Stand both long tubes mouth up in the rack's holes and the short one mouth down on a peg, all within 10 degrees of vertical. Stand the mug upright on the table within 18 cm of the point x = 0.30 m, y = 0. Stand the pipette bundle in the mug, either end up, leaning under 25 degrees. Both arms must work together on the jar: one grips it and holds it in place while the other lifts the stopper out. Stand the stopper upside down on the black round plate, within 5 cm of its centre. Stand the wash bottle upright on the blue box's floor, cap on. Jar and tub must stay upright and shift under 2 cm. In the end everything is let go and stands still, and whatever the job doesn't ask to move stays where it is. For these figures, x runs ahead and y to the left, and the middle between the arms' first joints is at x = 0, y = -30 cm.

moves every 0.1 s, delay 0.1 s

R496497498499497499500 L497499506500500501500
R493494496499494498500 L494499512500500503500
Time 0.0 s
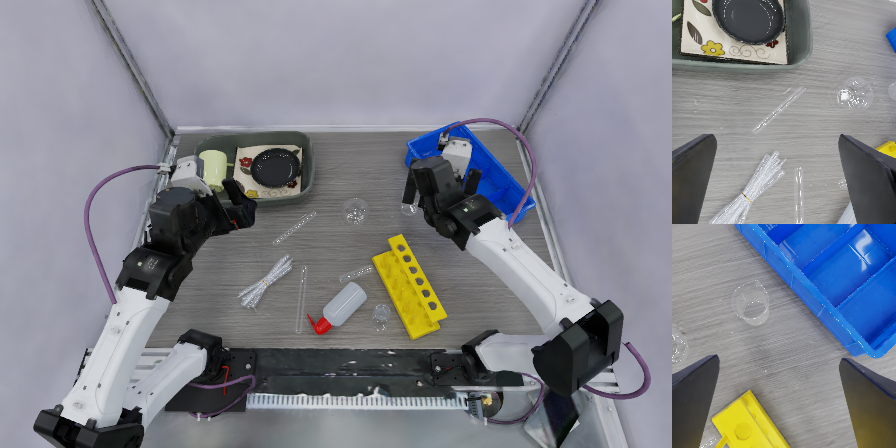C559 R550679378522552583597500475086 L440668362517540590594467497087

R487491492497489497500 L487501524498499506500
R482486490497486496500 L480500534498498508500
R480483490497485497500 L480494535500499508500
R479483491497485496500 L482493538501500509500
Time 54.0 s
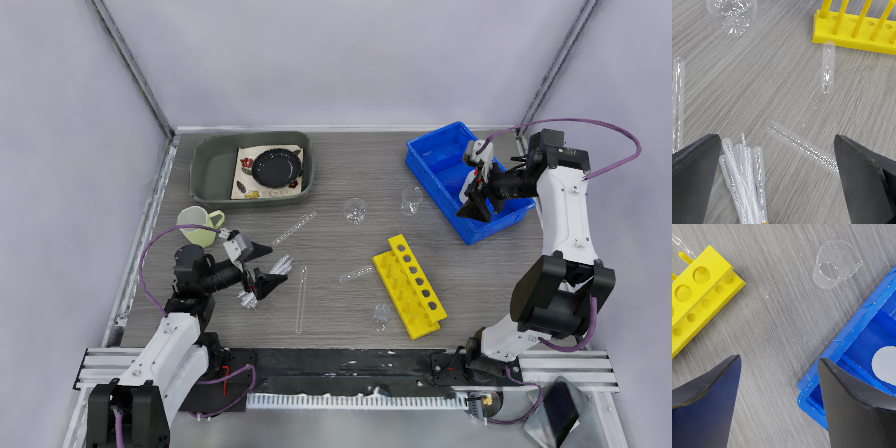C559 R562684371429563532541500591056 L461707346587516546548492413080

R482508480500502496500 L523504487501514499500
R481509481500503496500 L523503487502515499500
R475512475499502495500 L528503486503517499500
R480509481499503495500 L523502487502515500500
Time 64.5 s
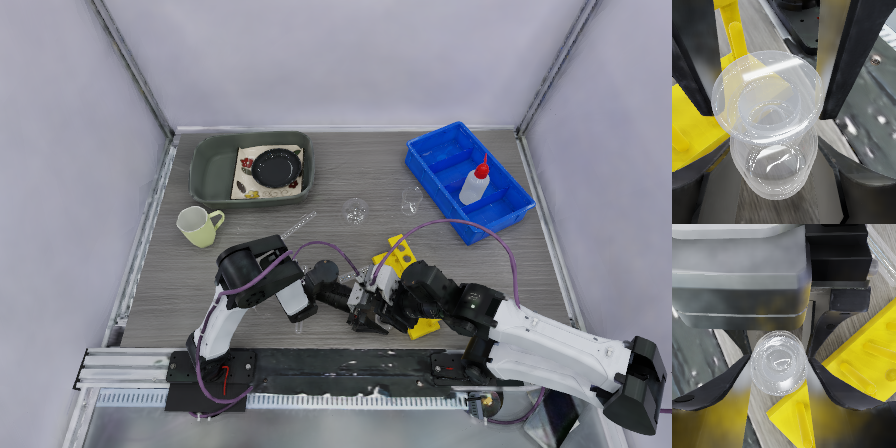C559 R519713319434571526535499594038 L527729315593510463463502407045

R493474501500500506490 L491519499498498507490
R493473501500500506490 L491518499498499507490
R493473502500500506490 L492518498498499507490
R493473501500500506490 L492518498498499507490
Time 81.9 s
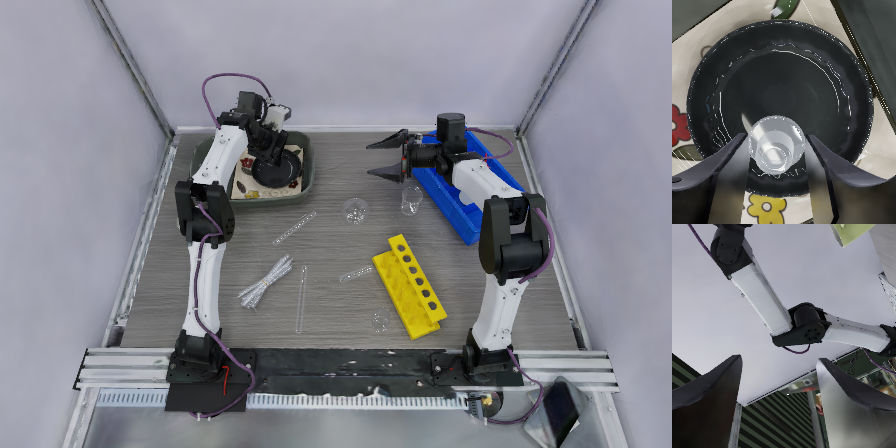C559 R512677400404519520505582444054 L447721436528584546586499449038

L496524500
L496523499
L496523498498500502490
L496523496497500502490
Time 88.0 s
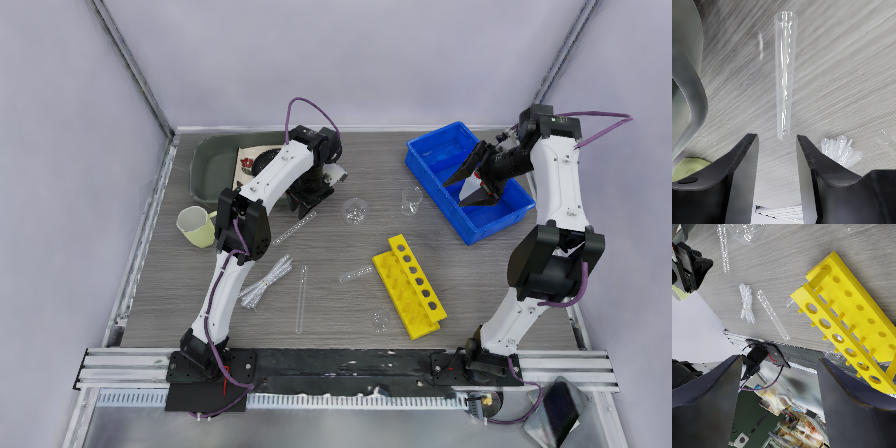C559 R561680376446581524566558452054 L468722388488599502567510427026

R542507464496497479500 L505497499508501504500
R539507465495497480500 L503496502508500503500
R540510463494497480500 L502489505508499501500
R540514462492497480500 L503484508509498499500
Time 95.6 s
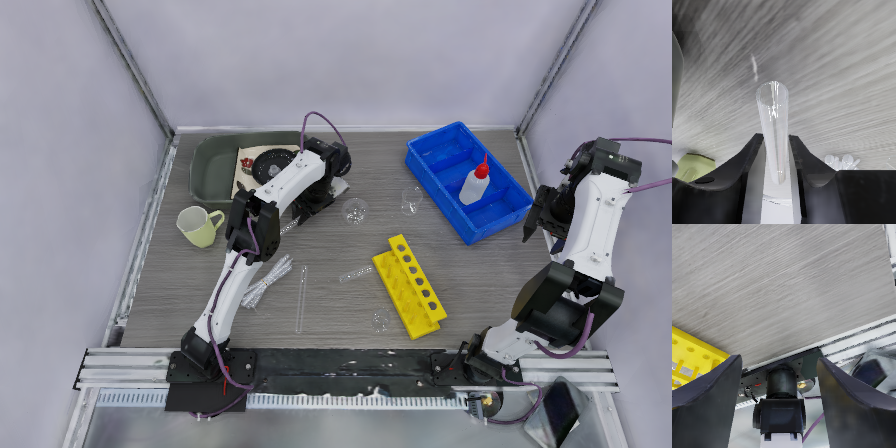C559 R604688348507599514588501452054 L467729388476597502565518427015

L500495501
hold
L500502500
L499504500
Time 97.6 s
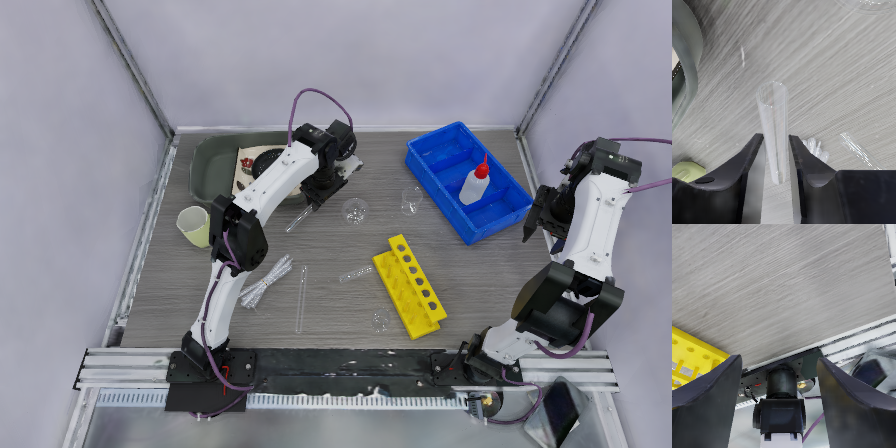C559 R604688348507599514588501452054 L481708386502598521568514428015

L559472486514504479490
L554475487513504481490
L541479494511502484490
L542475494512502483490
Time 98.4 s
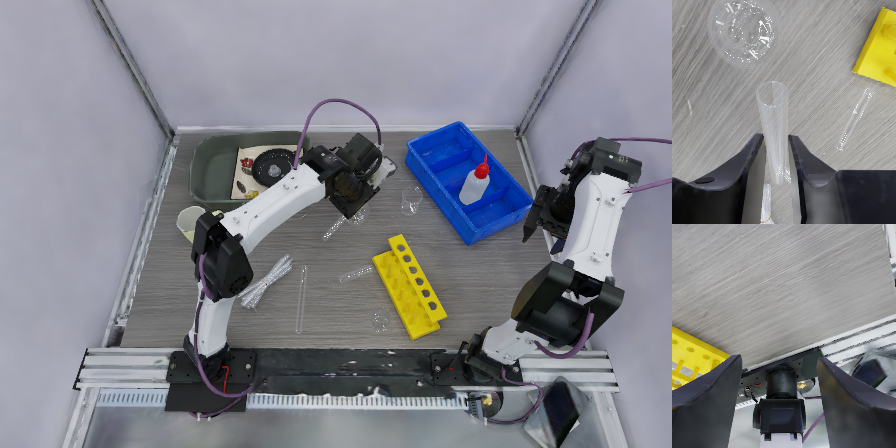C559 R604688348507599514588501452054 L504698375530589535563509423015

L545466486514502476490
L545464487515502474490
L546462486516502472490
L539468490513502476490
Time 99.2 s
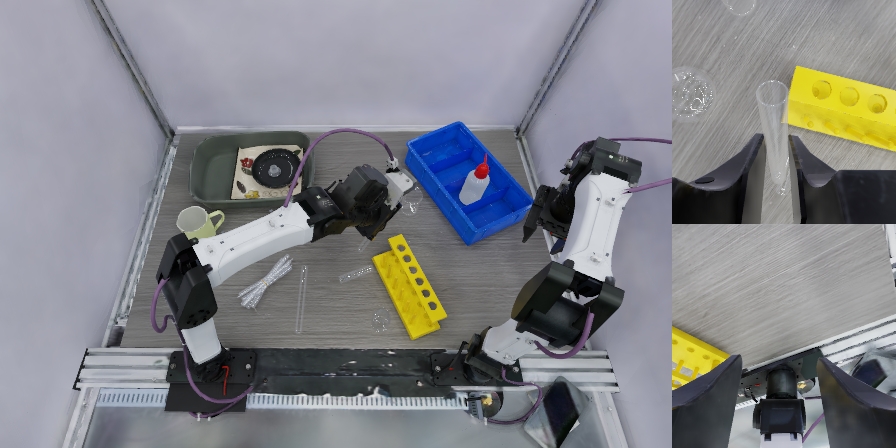C559 R604688348507599514588501452054 L521689361559567546559503419015

L547456478519505467490
L545454480519504466490
L540456479519503467490
L534458480517503468490
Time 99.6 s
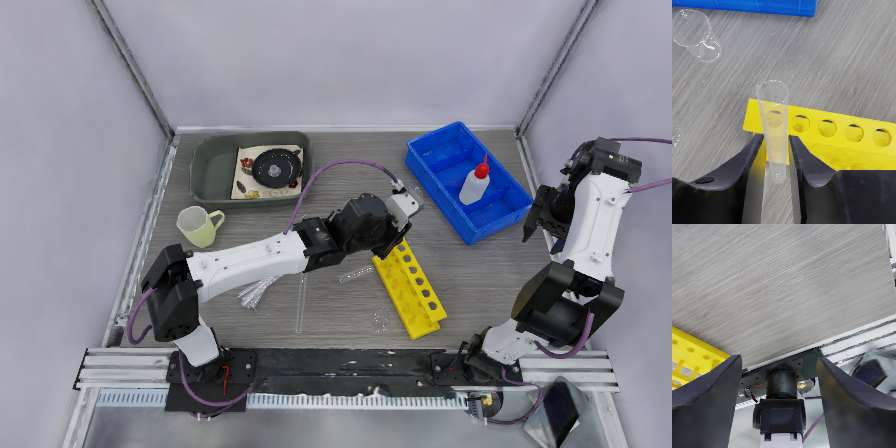C559 R604688348507599514588501452054 L531687352574548548553502415015

L528459483514502472490
L521464488512501476490
L516468492510500479490
L512475493508500482490
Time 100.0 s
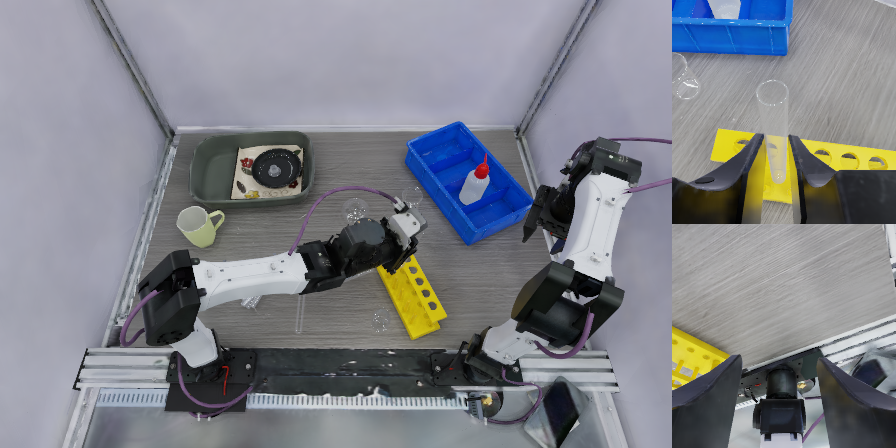C559 R604688348507599514588501452054 L537685346582531548550502413015

L510478492507500485490
L509477494506500486490
L508479495505500488490
L507482497504500490490
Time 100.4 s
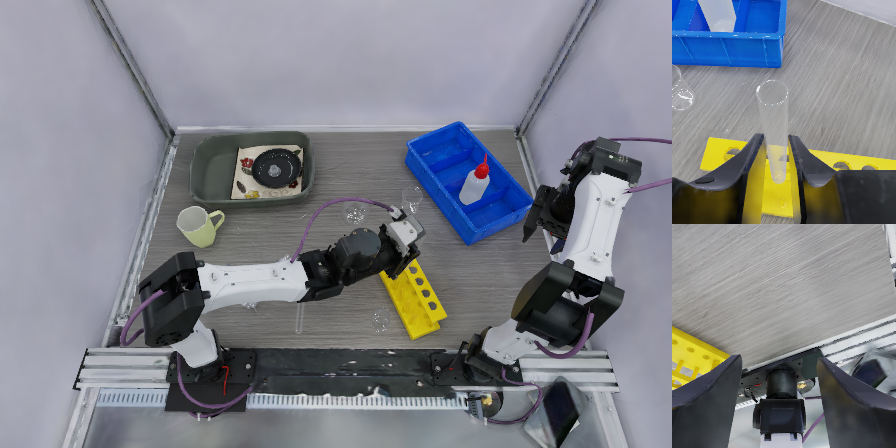C559 R604688348507599514588501452054 L538686344584524548549501413015

L505486498504500492490
L505489498503500492490
L505489497503500493490
L506487498503500493490
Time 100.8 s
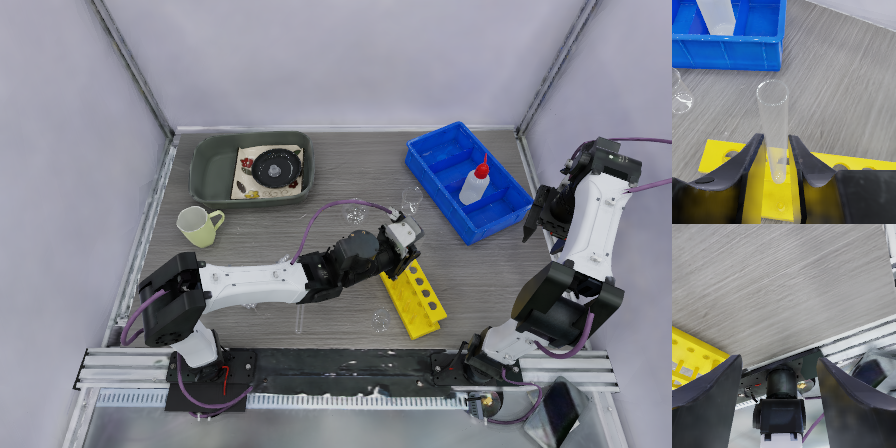C559 R604688348507599514588501452054 L538686344585523548549501413015

L506485498503500493490
L506485498503500493490
L506485498503500493490
L506485498503500493490
L506487498503500493490
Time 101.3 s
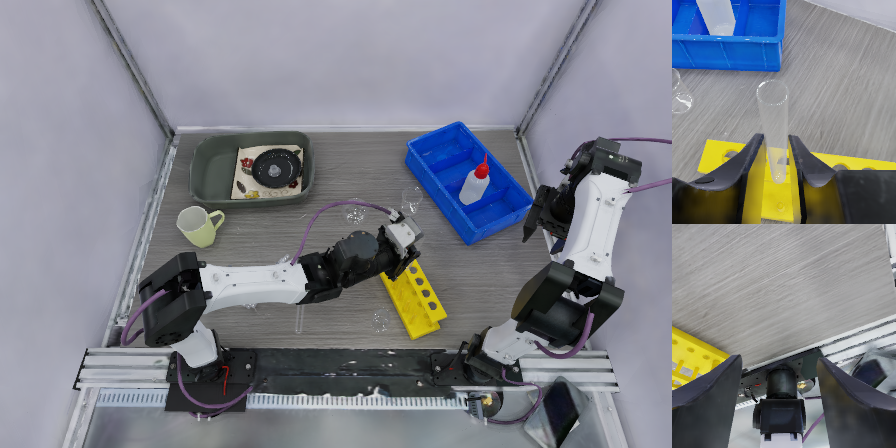C559 R604688348507599514588501452054 L538686344585521548549501413015

L504490499502500495490
L502494500501499497490
L501497501
hold
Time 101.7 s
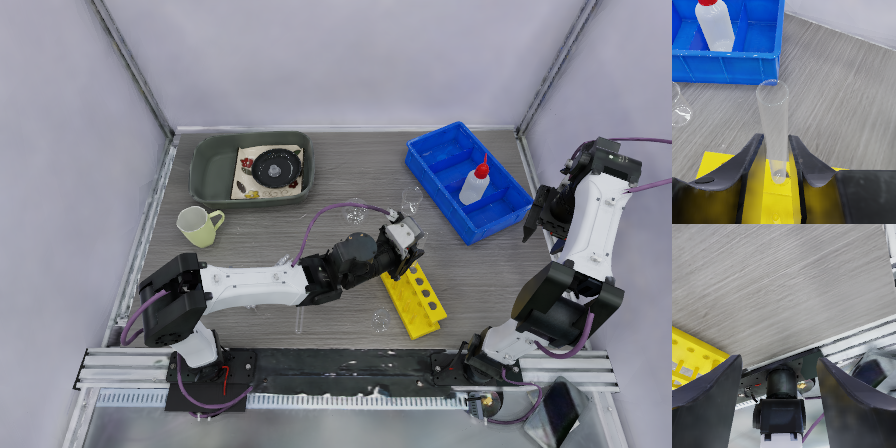C559 R604688348507599514588501452054 L540683343586516549549500413015

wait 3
L501502500
L502502500
L503504500
L503506500
L504507501
L504509501
L504509501
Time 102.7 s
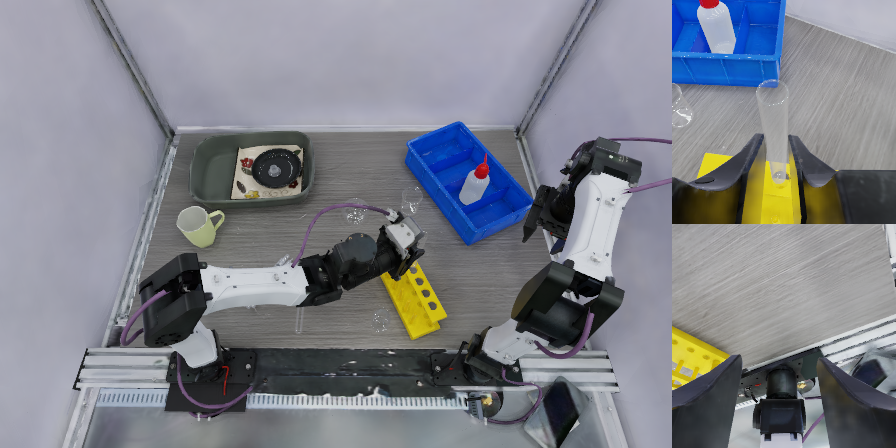C559 R604688348507599514588501452054 L540682343586515549550500413015

L503508501
L502507501
L502506501
L502507501
L502507501
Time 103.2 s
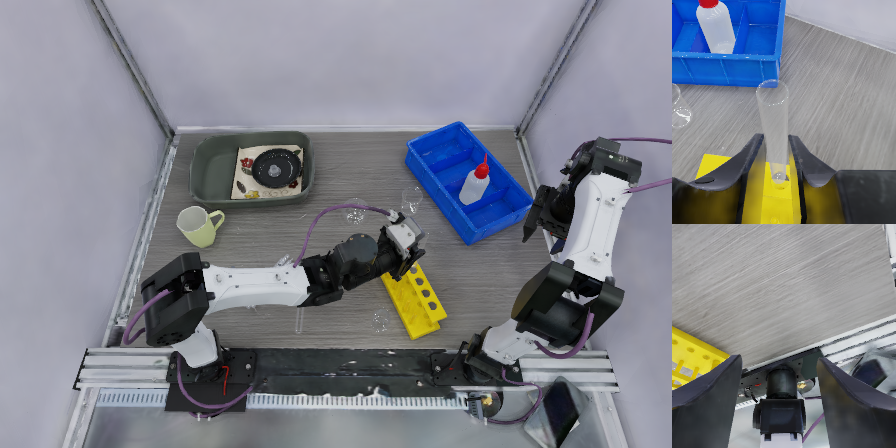C559 R604688348507599514588501452054 L540683343586515549550500413015

L502506501
L501505500
hold
hold
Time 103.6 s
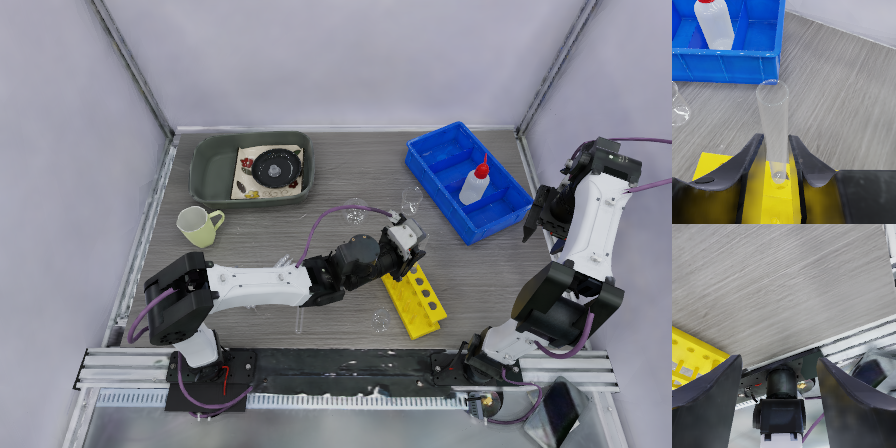C559 R604688348507599514588501452054 L541685344586516549550501413015

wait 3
L499507500
L499515500499500501490
L500518500
L500518500
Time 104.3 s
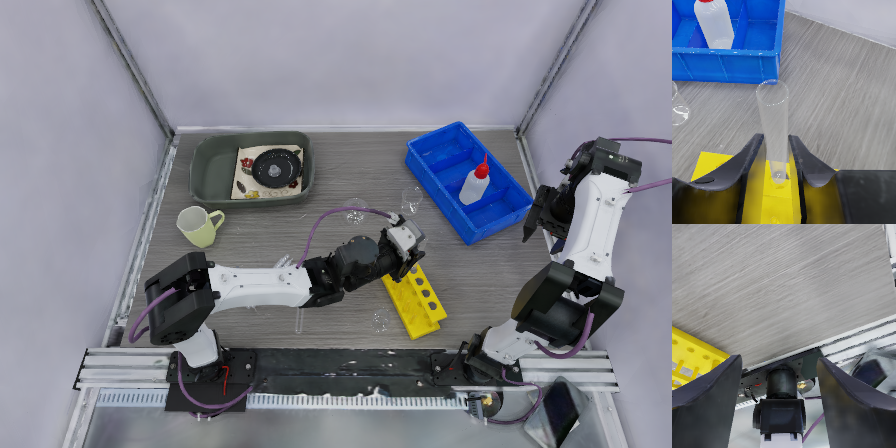C559 R604688348507599514588501452054 L541686344586516549550501413015

L500515500
L500512500
L500515500
L500518500
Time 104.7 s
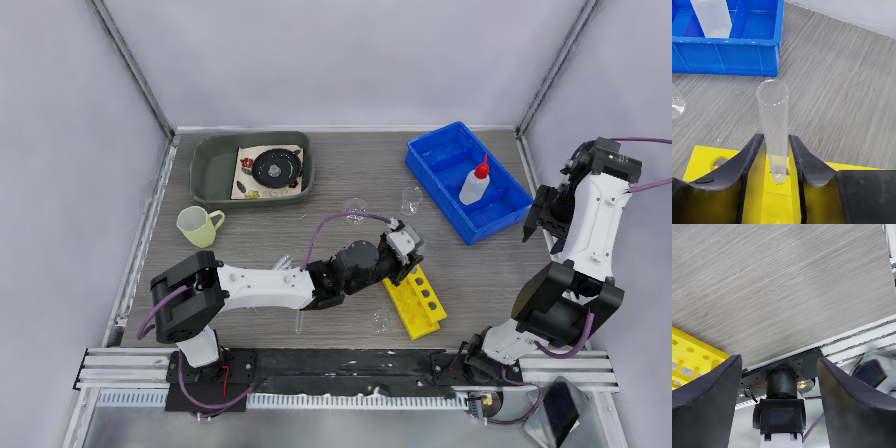C559 R604688348507599514588501452054 L541691344585517549550501413015

L501521500
L501521501500500499490
L501523501
L501521500
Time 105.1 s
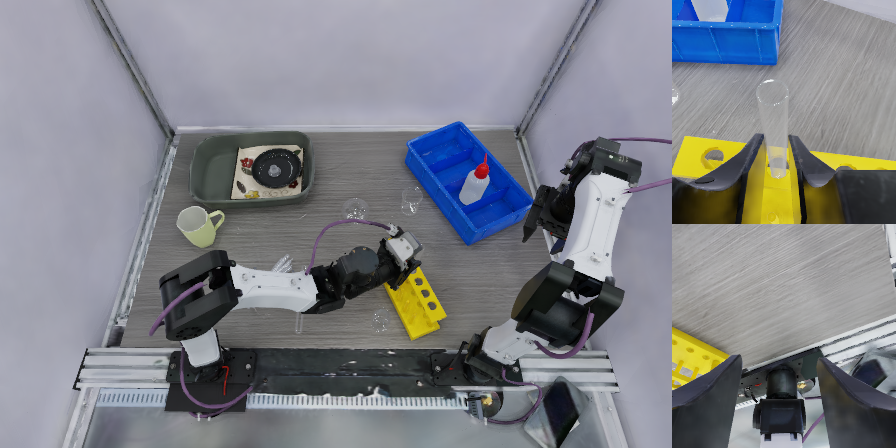C559 R604688348507599514588501452054 L540698344585518549550501413015

L501515500
L501510501
L501507500
L500507500
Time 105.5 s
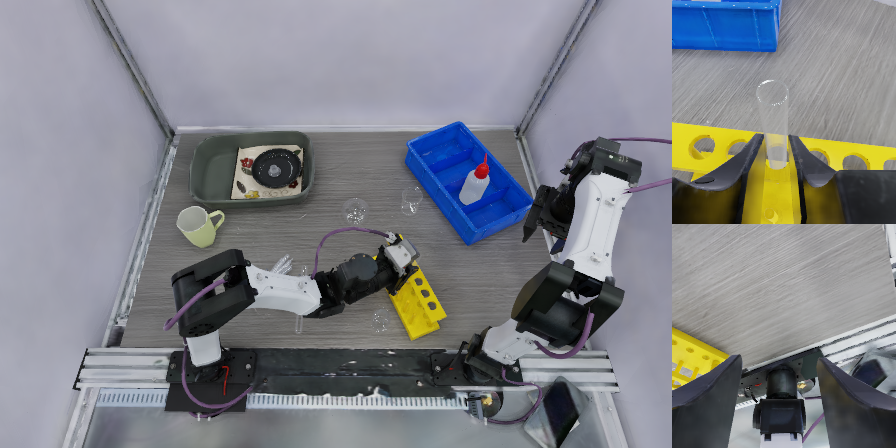C559 R604688348507599514588501452054 L540704343585518549550501413015

L500508500
L500508500
L500506500
L501502500
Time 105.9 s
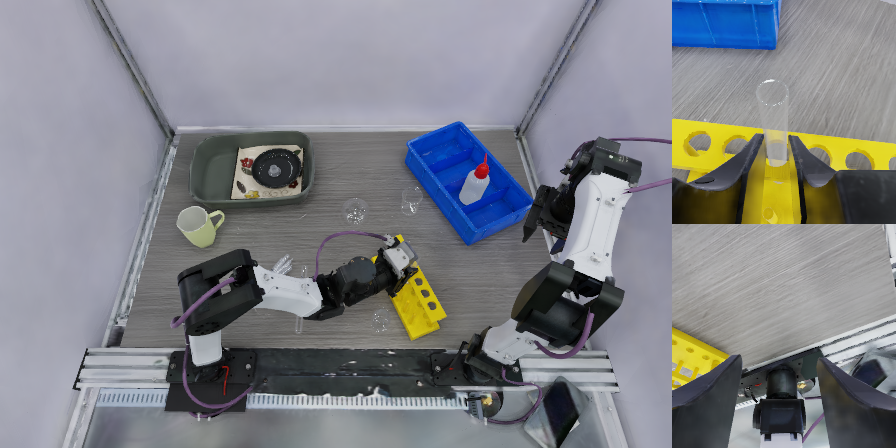C559 R604688348507599514588501452054 L540707343585517549550501413015

L502498501
L502497501
L502497501
L502497501
L502497501
L502497501
L502497501
L502497501
L502497501
L502497501
L502498500
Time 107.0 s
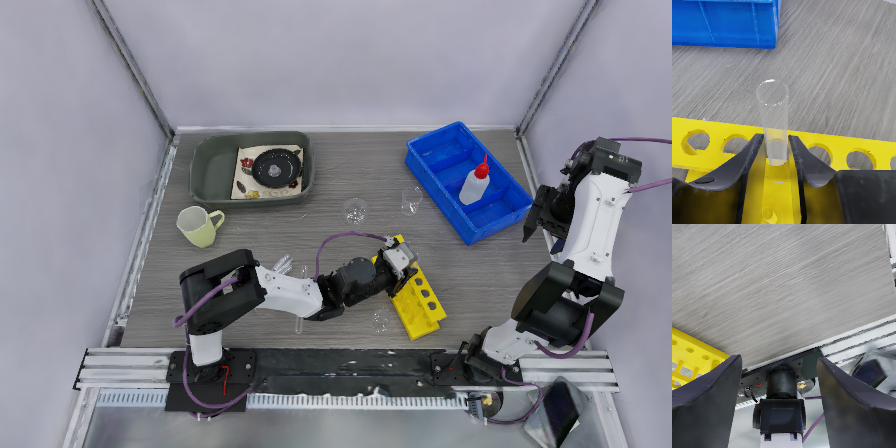C559 R604688348507599514588501452054 L540707344585517549550501413015

hold
hold
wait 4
L500501500500500500526
L500501500500500500526
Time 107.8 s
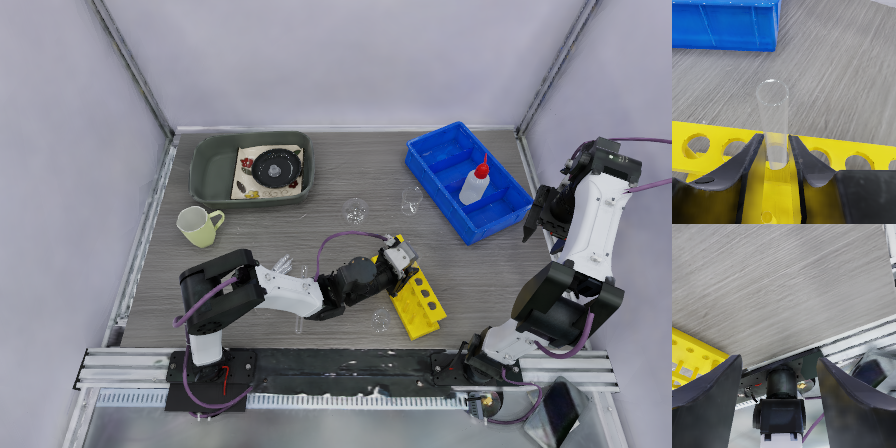C559 R604688348507599514588501452054 L541707344585516549550500413016

L500500500500500500523
hold
hold
hold
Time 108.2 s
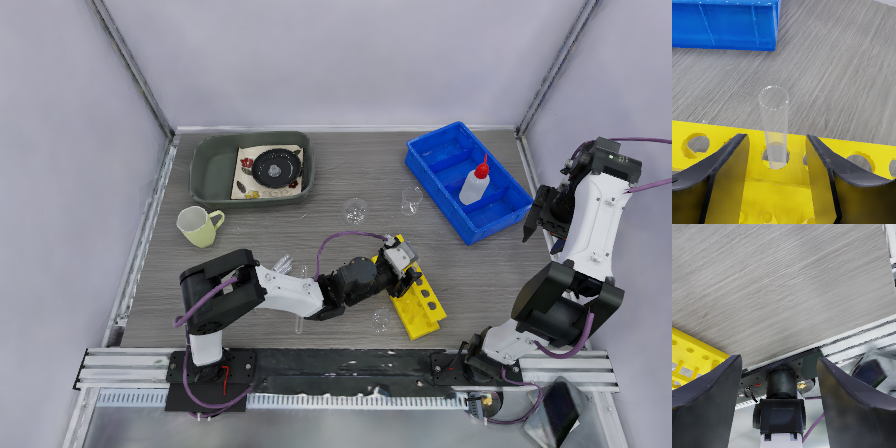C559 R604688348507599514588501452054 L541707344585516549550500413040

hold
L495493498501500498500
L491486495
L480479490501501499500
L469472485500502500500
L460479488498504507500
L458491494495506513500
L457512501492507521500
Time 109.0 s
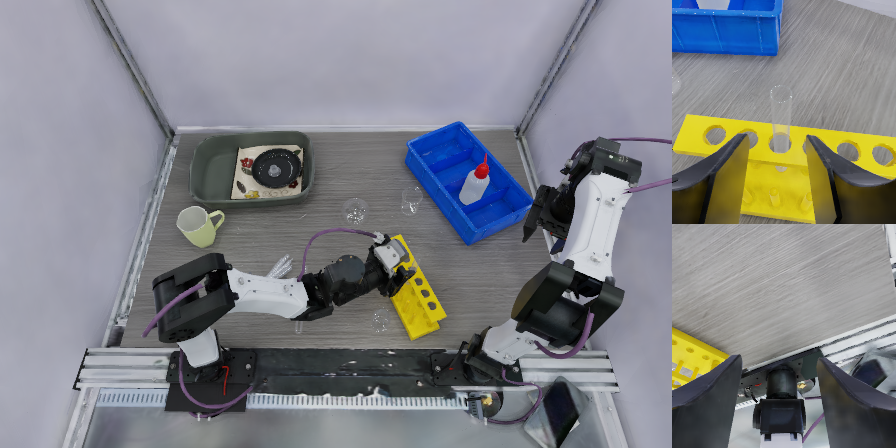C559 R604688348507599514588501452054 L535698341586515548549500413040

L453532507490507528500
L452542507488507531500
L454540503488508530500
L466526498492508522500
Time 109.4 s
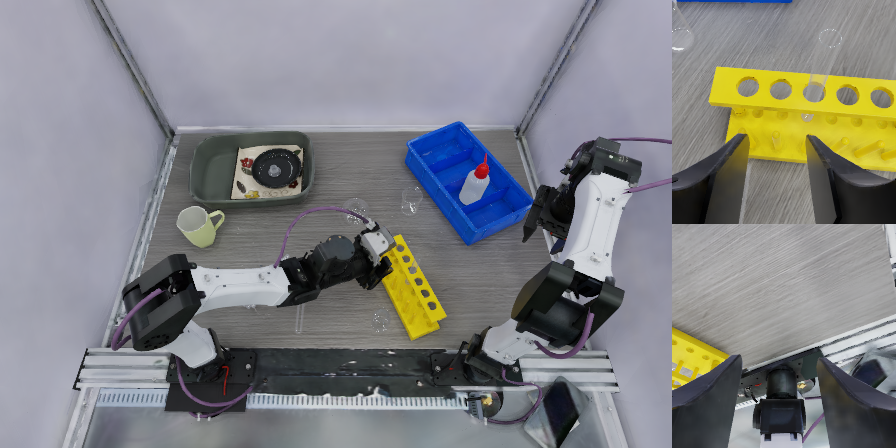C559 R604688348507599514588501452054 L523704345581539543546501411040

L466525496492508520500
L467525496492508519500
L469522499493507517500
L471520500494506516500
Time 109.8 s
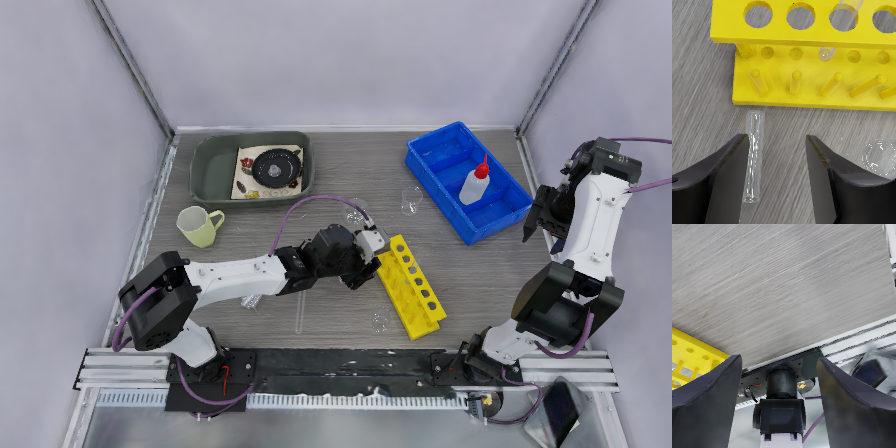C559 R604688348507599514588501452054 L514713346573558535543501410040

L475520498494506514500
L478521497494505513500
L480520498494505512500
L483518498495504510500
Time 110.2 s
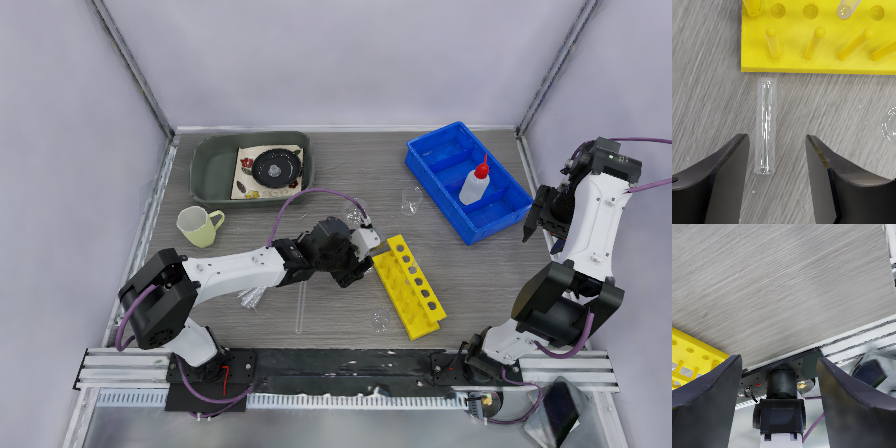C559 R604688348507599514588501452054 L507717347567568530540501409040

L485514499496504508500
L488510499497504506500
L489509500497503505500
L490509500497503505500
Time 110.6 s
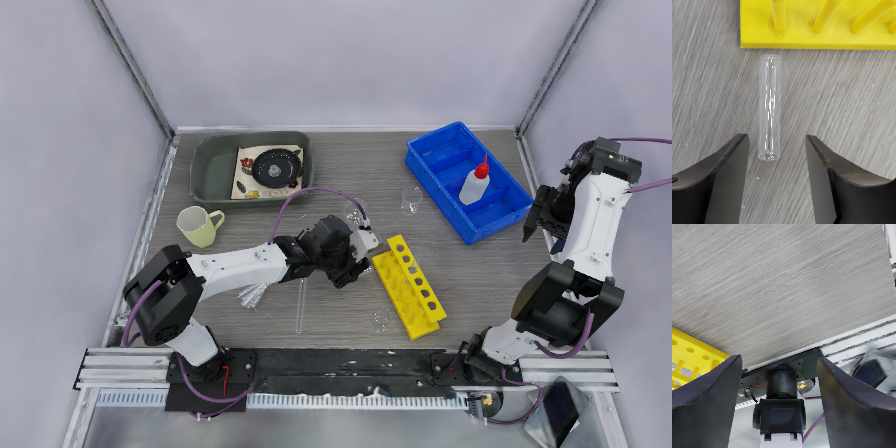C559 R604688348507599514588501452054 L504721347562574527540501408040

L490509501497503506500
L490509501497503505500
L492506500498503504500
L493505499498503503500
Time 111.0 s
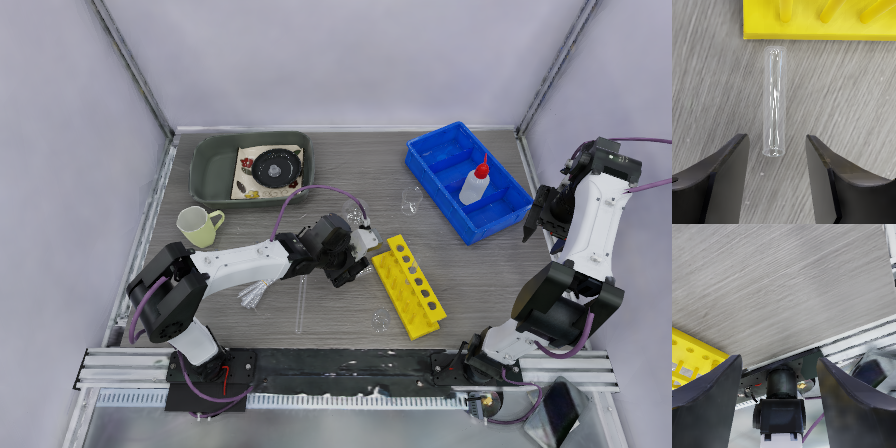C559 R604688348507599514588501452054 L503722348559576526539500408040

L495503498499503502500
L496503498499503502500
L495503498499503501500
L495503498499503501500
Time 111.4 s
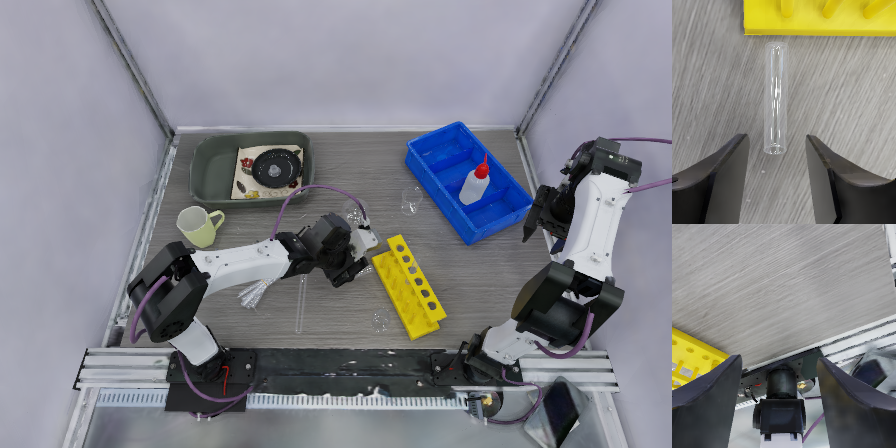C559 R604688348507599514588501452054 L502723347559577525539500408040

L496502499
L496502499
L498502498
L499501498
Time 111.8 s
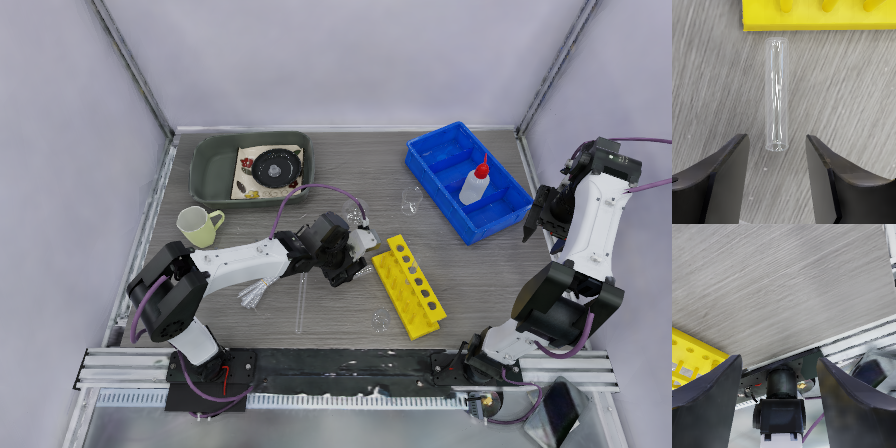C559 R604688348507599514588501452054 L502723347559577523537500407040

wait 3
L503505502
L506510505501499499500
L511521507
L516530510
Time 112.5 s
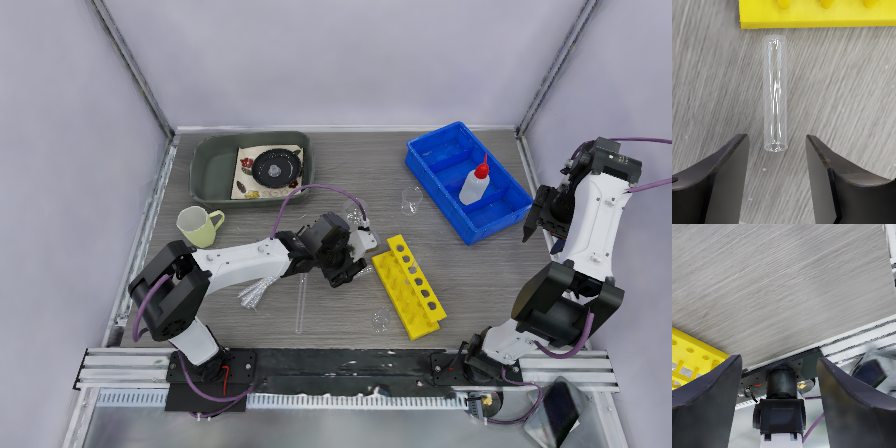C559 R604688348507599514588501452054 L502725347558578523537500407040

L516533509
L513531507501499499500
L510521504
L508514502
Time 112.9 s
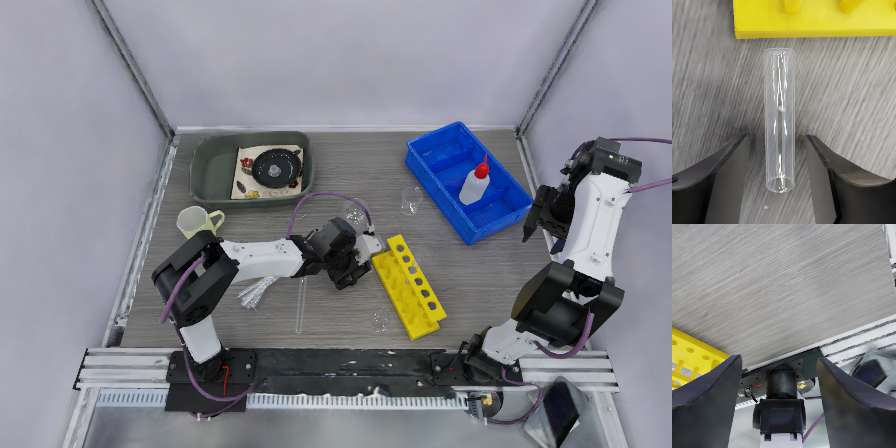C559 R604688348507599514588501452054 L505734350557579522537499407040

L505510500
L502510498
L499510497
L498510496
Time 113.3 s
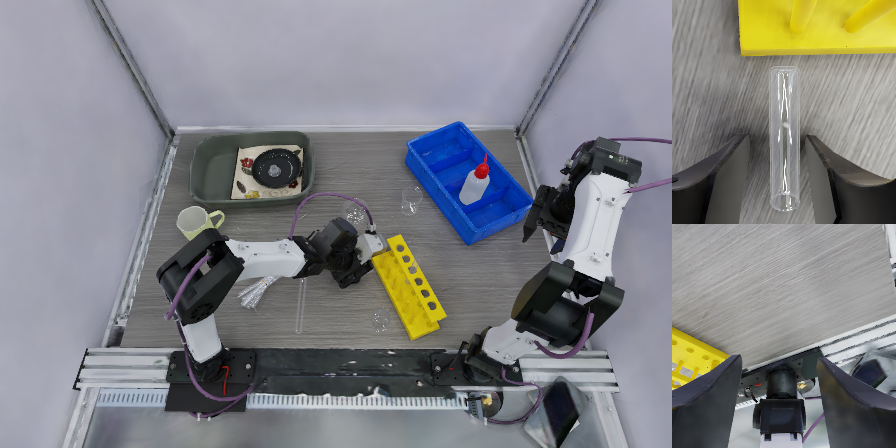C559 R604688348507599514588501452054 L507735351560577524537500407040

L498510496499499502460
L498510496499499502460
L497510496499499502475
L496510497499499502481
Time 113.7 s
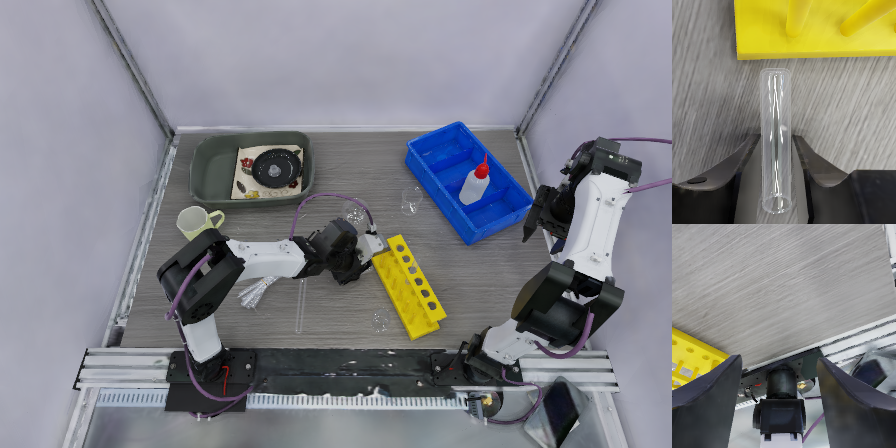C559 R604688348507599514588501452054 L507735351561576523536500407020

L496510496499499503480
L495510496498499503480
L495510495498499503490
L494510495497499503490
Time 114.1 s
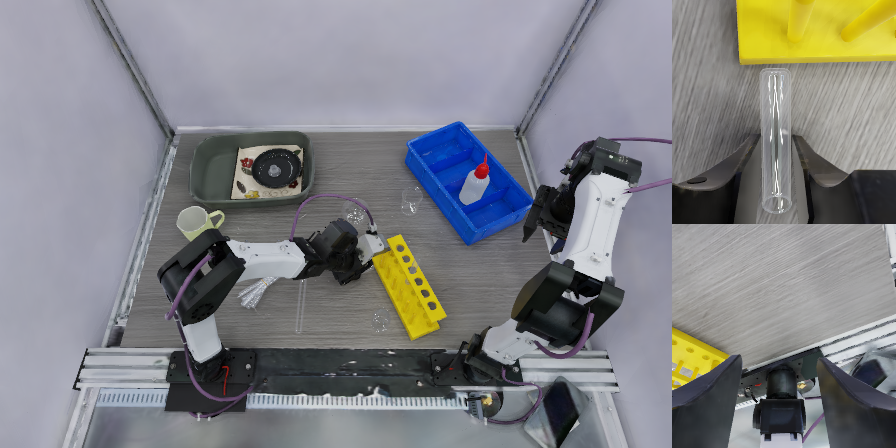C559 R604688348507599514588501452054 L508734351561575524536501407020

L493506494496499504490
L491502493496499505490
L492490493496499505490
L492478493496499505490
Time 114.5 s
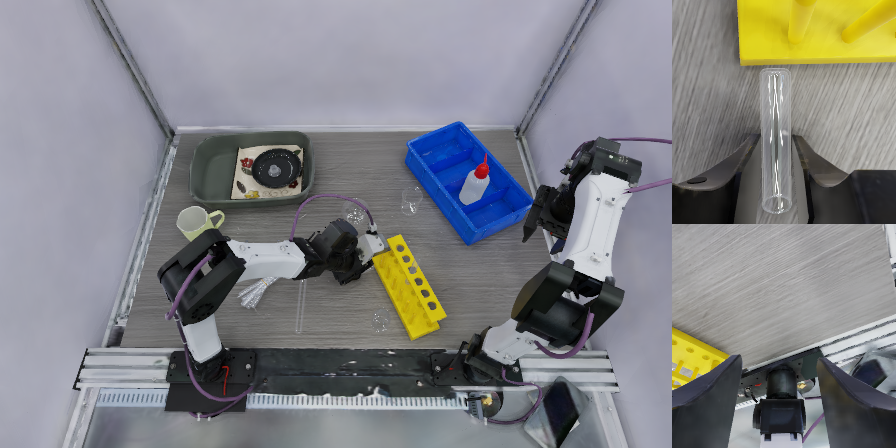C559 R604688348507599514588501452054 L508734352561575525536501407020

L493473494496499504490
L496467496498500501490
L500468499
L504469502502500497490
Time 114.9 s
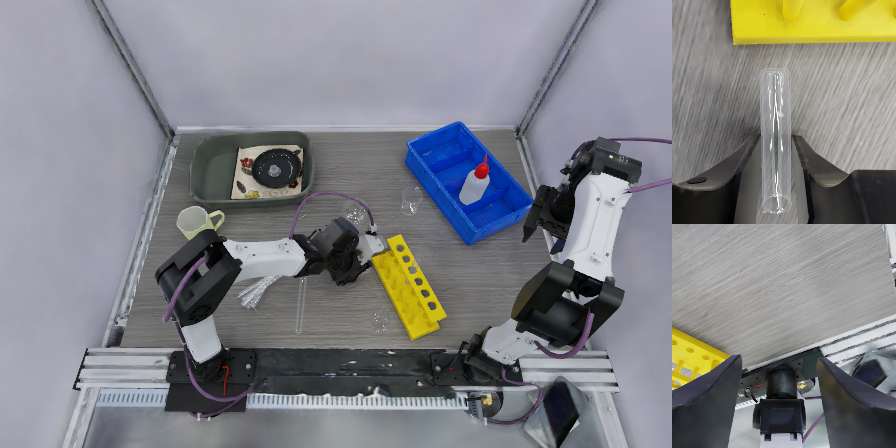C559 R604688348507599514588501452054 L505734349556580521537499407020

L507470505503500496490
L508470507503500495490
L509470506504500495490
L509470507504500494490
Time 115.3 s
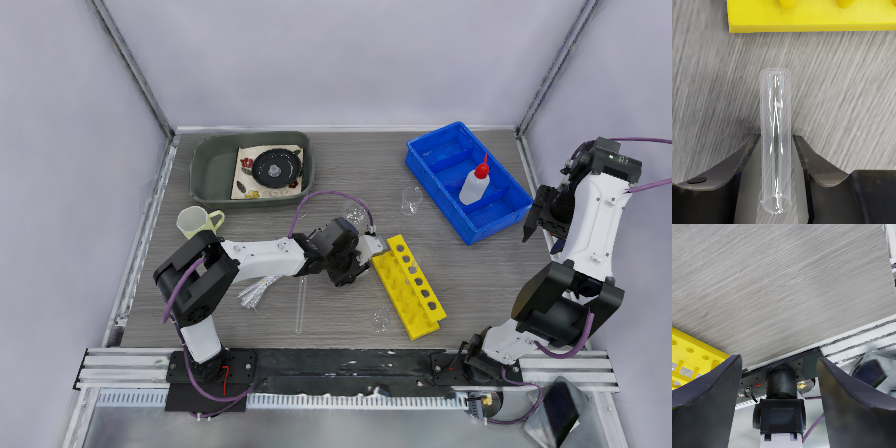C559 R604688348507599514588501452054 L504734348554582520537498407020

L509471507504500494490
L509477507504500494490
L506487504502500496490
L502499501
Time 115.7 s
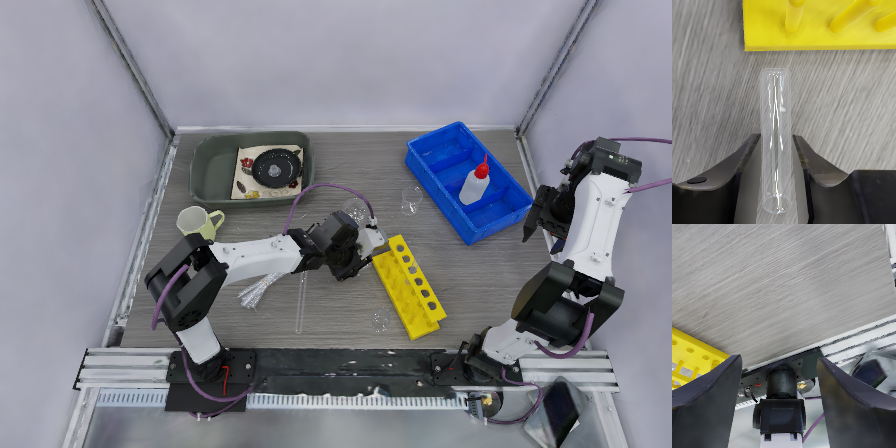C559 R604688348507599514588501452054 L506726350558578523537500407020

L501504500
L501504500
L501504499
L501503499
L501503499
L501503499
L501503500
L501503500
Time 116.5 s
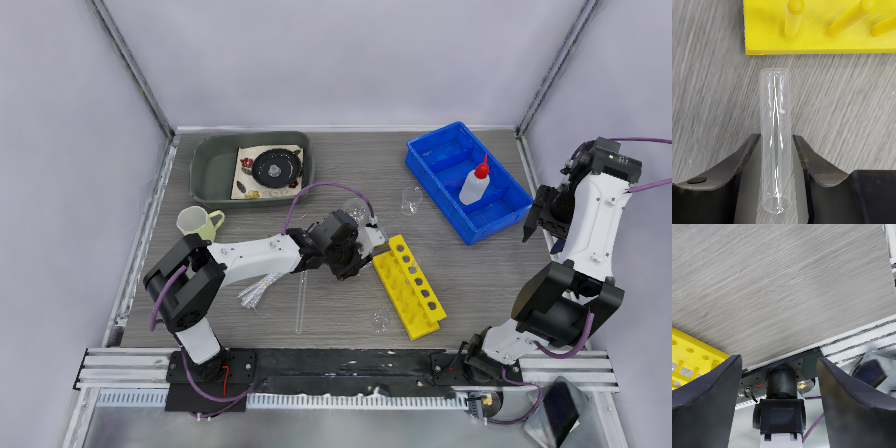C559 R604688348507599514588501452054 L506725350559578523537500407020

L500503500
L500504500
L500503500
L499503500
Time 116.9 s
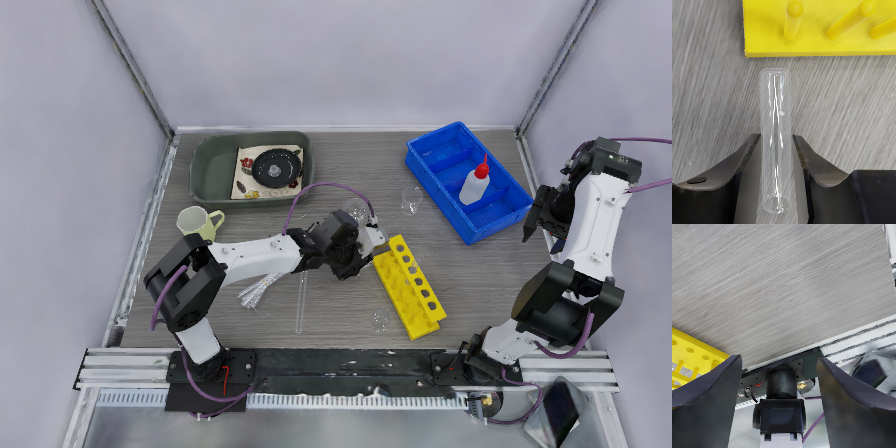C559 R604688348507599514588501452054 L507726350559577523537500407020

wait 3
L493499501500499500490
L486497503500497500490
L472496505501494500490
L458494508501491500490
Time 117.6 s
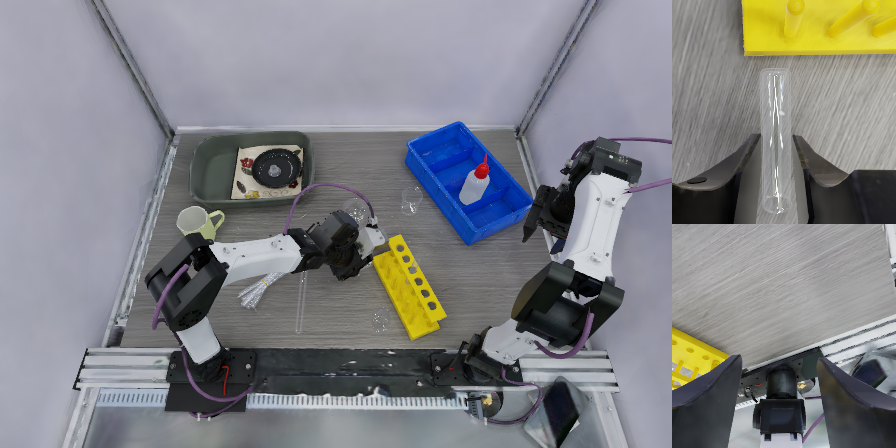C559 R604688348507599514588501452054 L506727350558578523537499407020

L459489509502491499490
L463491511503492498490
L467498508502494498490
L470506503501495500490
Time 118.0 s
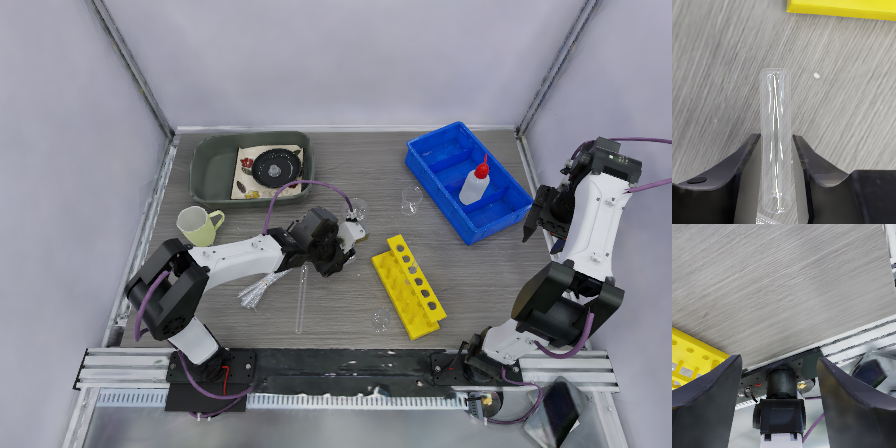C559 R604688348507599514588501452054 L495726353556577529546499411020

L478510502501497500490
L489508502
L494506502503500499490
L495507503503500499490
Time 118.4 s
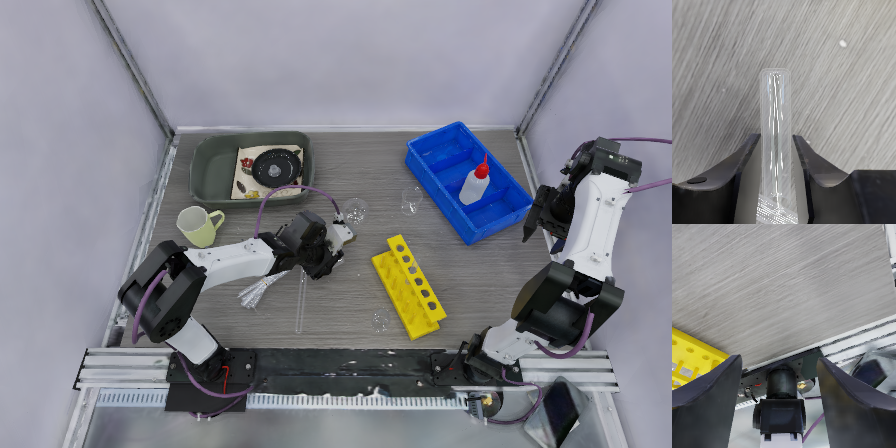C559 R604688348507599514588501452054 L489730353554579530550498413020

L495508503
L495509502
L494511501
L494512501
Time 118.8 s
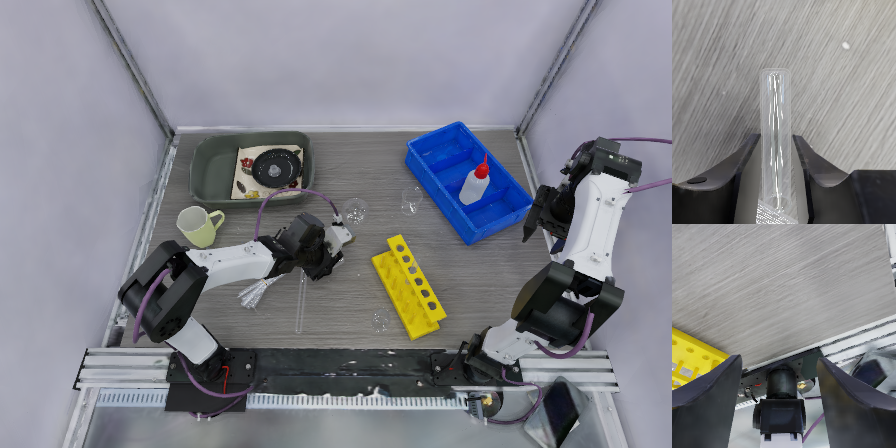C559 R604688348507599514588501452054 L489731354556577531550499413020

L494511501
L494510500
L493509500
L493508500
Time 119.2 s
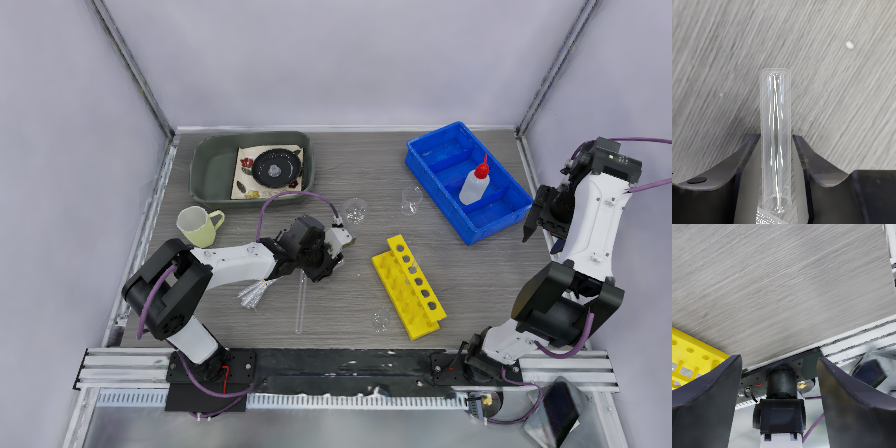C559 R604688348507599514588501452054 L489733354556577531550499413020

L493507500
L494506500
L493505500
L493505500
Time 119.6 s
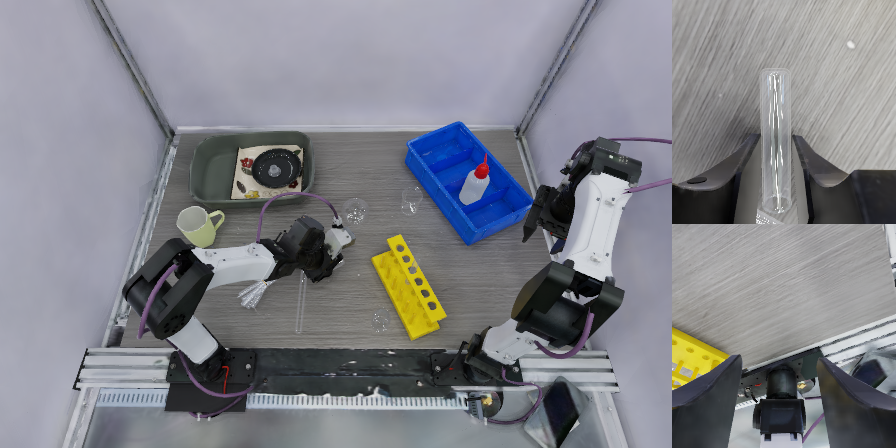C559 R604688348507599514588501452054 L489734354556576532550499413020

L493506499
L494505499
L496503500
L496503499
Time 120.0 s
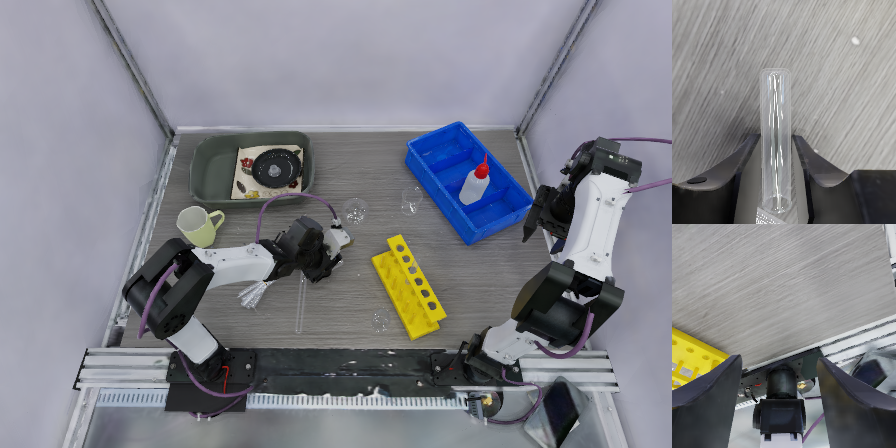C559 R604688348507599514588501452054 L488735354556576532550499413020

L496503499
L497503498
L497503498
L497503498
